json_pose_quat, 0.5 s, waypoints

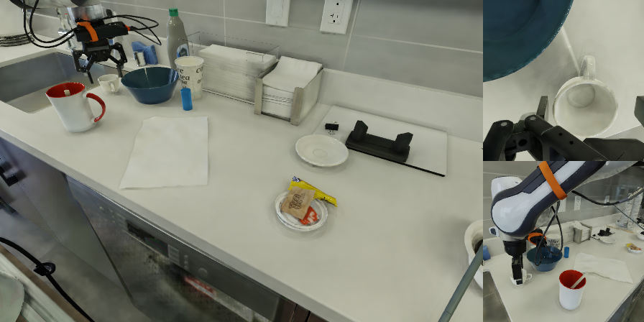R 575 386 44, -2 -1 -100, -93 38 2, 88. Camera 66 -427 399, 67 40 -63, 51 -86 0
{"arm": {"position": [0.575, 0.386, 0.044], "rotation": [0.012, 0.557, -0.830, -0.002], "gripper": 0.088}}

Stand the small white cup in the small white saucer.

{"arm": {"position": [0.581, 0.389, 0.037], "rotation": [0.001, 0.561, -0.828, 0.000], "gripper": 0.045}}
